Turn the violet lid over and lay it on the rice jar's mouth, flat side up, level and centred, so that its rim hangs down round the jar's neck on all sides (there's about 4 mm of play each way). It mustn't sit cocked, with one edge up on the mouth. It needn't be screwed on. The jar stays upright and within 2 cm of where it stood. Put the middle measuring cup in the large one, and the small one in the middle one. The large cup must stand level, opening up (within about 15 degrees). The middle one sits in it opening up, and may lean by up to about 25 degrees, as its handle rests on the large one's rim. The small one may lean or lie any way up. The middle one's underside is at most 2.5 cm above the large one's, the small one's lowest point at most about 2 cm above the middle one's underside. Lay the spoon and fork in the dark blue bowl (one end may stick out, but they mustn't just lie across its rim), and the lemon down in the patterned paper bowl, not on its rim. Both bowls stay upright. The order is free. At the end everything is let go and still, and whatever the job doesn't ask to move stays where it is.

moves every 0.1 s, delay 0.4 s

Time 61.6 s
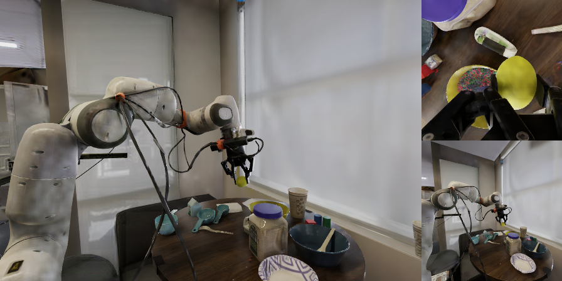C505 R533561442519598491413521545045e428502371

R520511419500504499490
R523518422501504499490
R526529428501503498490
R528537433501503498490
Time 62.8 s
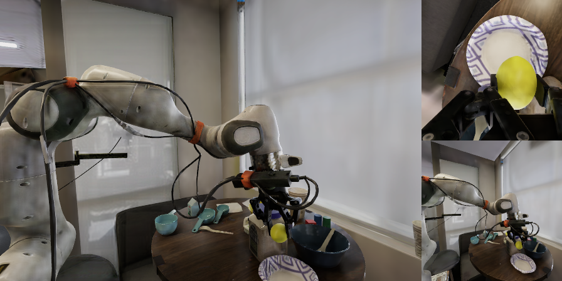C505 R546585377514598488423519561045e422498357

R513499498498499497490
R513497498498499497490
R513497498498499497490
R513497498498499497490
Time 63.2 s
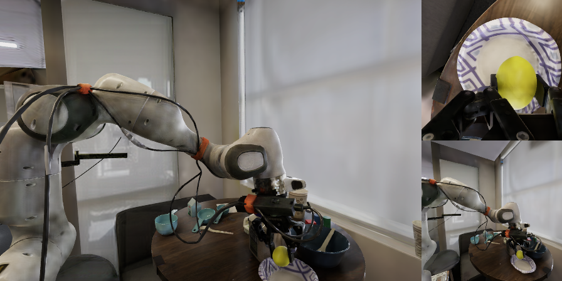C505 R547596377513598489423518561045e425499357

R512497498498499497490
R509498498
R507499500
R505500501
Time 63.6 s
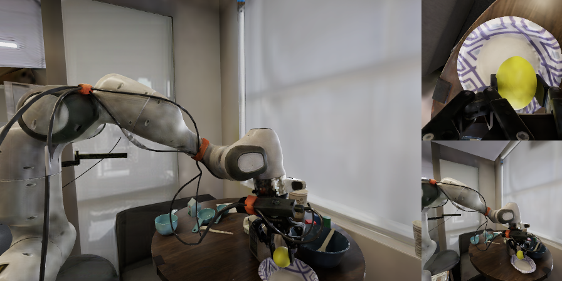C505 R548595376515598488423519561045e425499357

R503500501
R502500501
hold
hold
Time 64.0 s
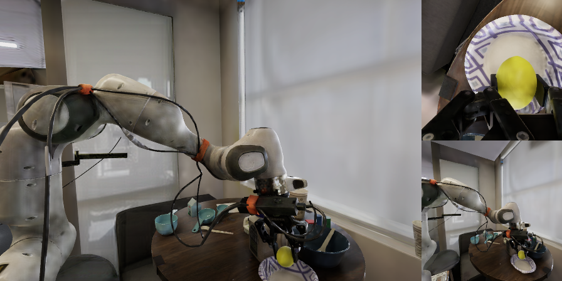C505 R550595376517598487423521560045e426499357

hold
hold
hold
hold
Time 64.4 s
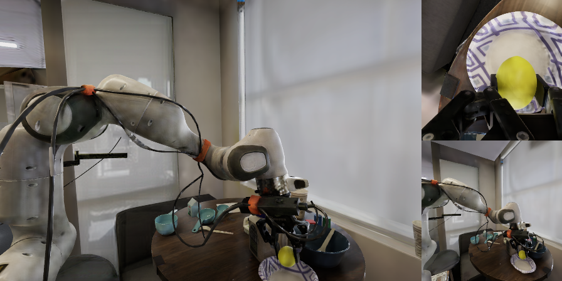C505 R550595376517598487423521560045e427499358

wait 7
R498509500
R498518499
R497528499
R499535500
R500533500
R501528500
R502520500
R502514500
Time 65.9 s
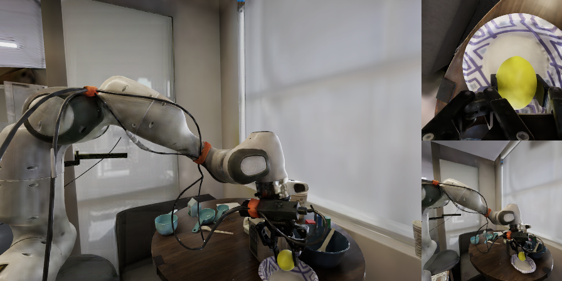C505 R550599376516598487423521560045e428499358

R501509499
R501506499
R501504499
R501503499
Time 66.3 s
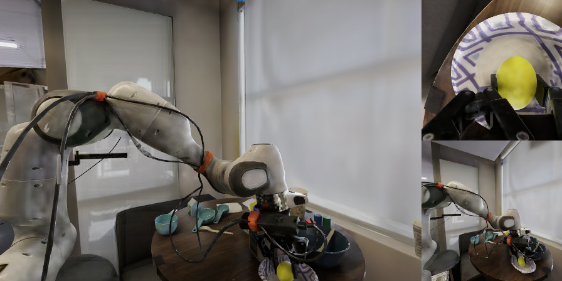C505 R549606376515598487423520560045e430500358

R501503499
R501504499
R500503499
R500502499
hold
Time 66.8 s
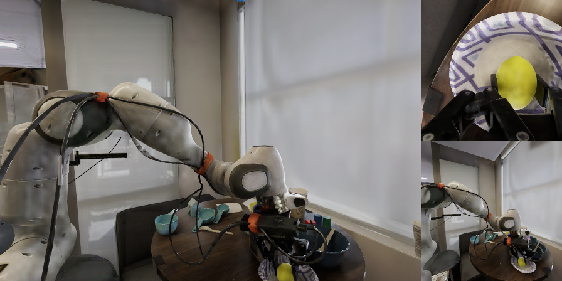C505 R550607376515598487423520560045e431501358

hold
hold
hold
hold
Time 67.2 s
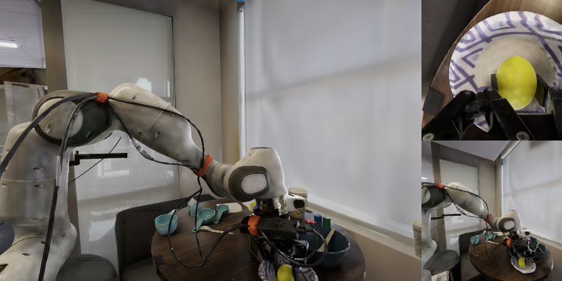C505 R550608376517598487423521560045e431501358

R499498501500500501516
R499497501500500501516
R499487501500500501516
R499477501500500501512
R493461504
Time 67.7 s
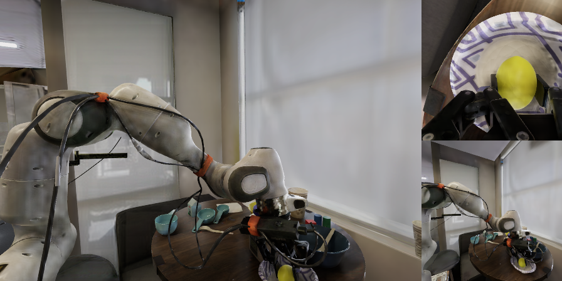C505 R550608376517598487423521560045e430500358

R486448507
R465454521501499501500
R446465534503499501500
R430482545505498501500
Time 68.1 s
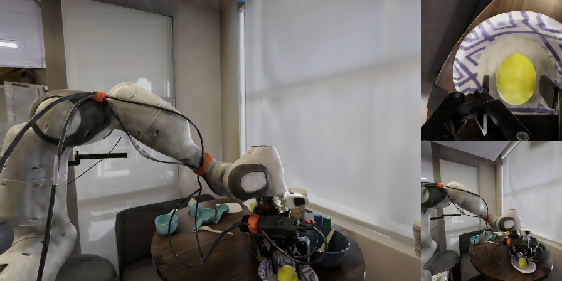C505 R550604376518598487423522560061e428500358

R420494550506498501500
R419500552506498500500
R422502553507497499500
R427503555508497497500
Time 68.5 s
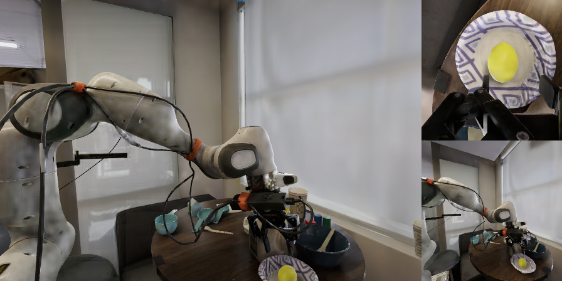C505 R542592384520597488423523559061e418497356

R431503557509497496500
R435504559509497496500
R438504561509497497500
R443504563508497497500
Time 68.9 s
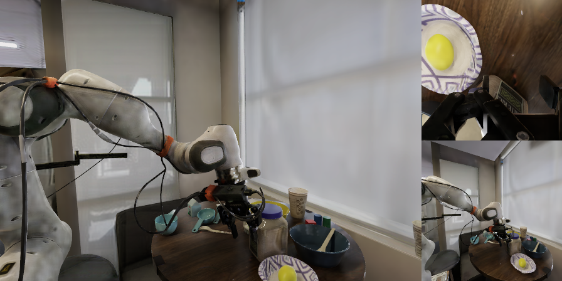C505 R523592399521597492421522557061e405495355

R447504565508497497500
R453503569508497497500
R457503572507498498500
R465503568506498499500
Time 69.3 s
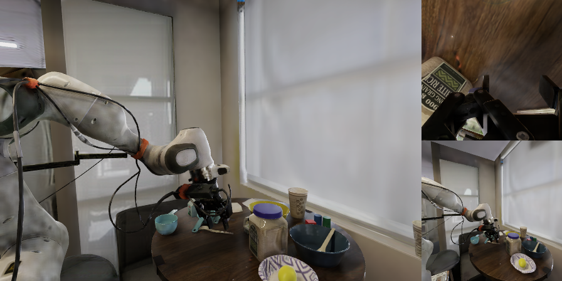C505 R502593420527596501420522555061e393496352

R473504565505499500500
R485503555504499501500
R494502547503500501500
R501501533
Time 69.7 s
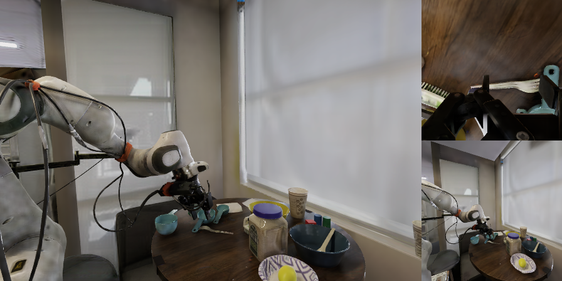C505 R489594440532594508419523554061e391496353

R504501522
R504501514
R504500510
R504499509
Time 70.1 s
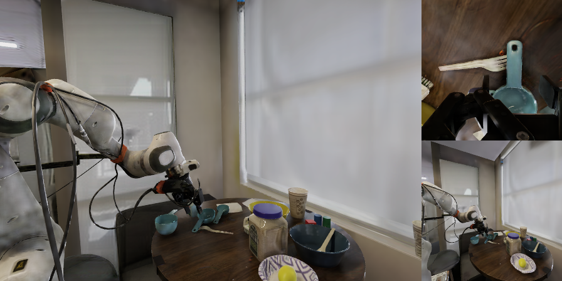C505 R484594452533594512419521554061e392496356

R503499507
R502500504
R502501501
R501501498
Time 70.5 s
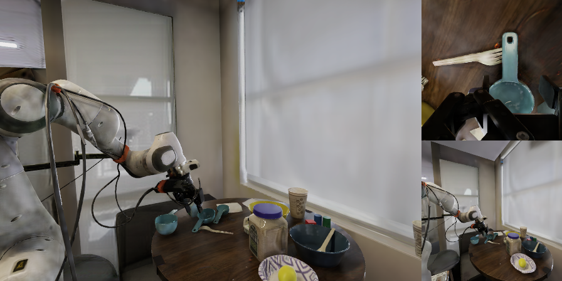C505 R484594455532594513419520554061e395495357

R500500497
R500499497
R499499497
R499499498
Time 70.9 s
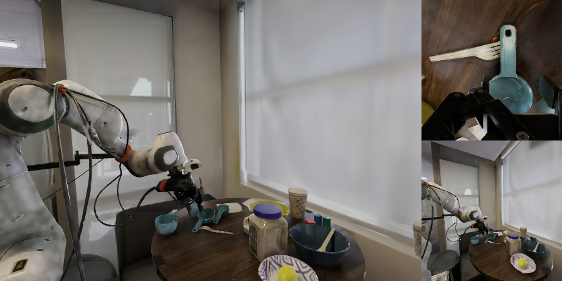C505 R485594457532594513418520554061e396495359

R499499498
R499499498
R499499498
R499499498
hold
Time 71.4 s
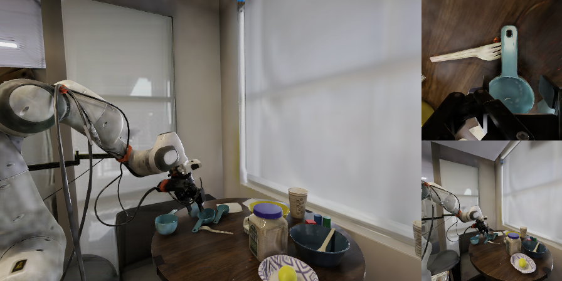C505 R485595457531594512418520554061e397495359

hold
hold
hold
hold
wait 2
